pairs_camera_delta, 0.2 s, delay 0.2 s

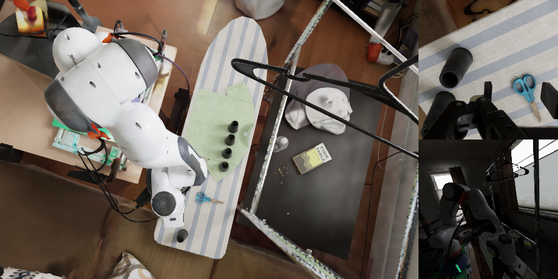R -121 235 1115, 1 17 99, 64 -76 12, 55. Camera 1425, 0 -16 -99

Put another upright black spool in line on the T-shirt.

position x=-29 y=+46 z=+0 rotation rx=+1.1 ry=-1.2 rz=-0.6
